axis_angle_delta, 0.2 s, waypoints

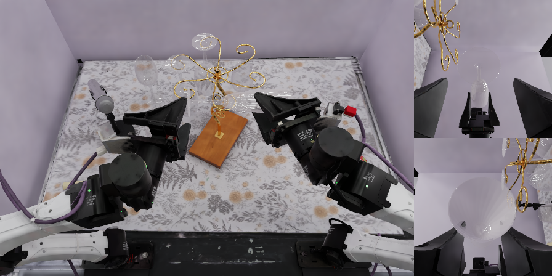R 226 -74 414, 93 36 0, 0 0 -100, 46. L 196 92 418, 98 -19 1, -1 1 100, 89. Camera -169 26 934, 52 2 -86, 0 -100 -3

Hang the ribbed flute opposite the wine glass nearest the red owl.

right position: 0.0 0.0 0.0; gripper: 3.4
left position: 1.9 -1.5 0.3; rotation: -0.14 -0.34 -0.93 2.7; gripper: 9.0
